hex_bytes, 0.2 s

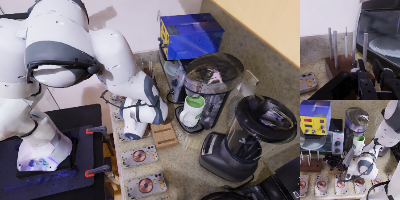R 2 650 707, 21 2 98, 98 1 -21, 17. Camera 749, 0 75 66, 100 0 0

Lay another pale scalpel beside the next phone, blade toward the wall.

8058047FE800800800CBB
